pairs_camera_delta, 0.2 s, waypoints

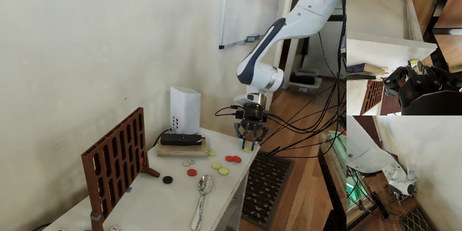R 296 124 900, -25 92 -30, 93 15 -33, 30. Camera 507, 0 -91 -42

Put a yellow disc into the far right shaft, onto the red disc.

position x=-3 y=-20 z=-13 rotation rx=+2.0 ry=-2.2 rz=+0.4 grip=-30
